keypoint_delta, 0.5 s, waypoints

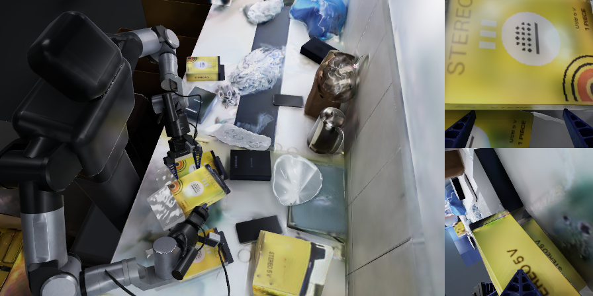R -60 1029 430, 41 50 76, -46 84 -31, 0. L -132 1031 559, 21 69 -69, -81 -27 -52, 89. Camera 1159, 0 84 55, 100 0 0

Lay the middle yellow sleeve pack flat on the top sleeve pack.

R492497454514500491514500493 L518497453480498501497498491
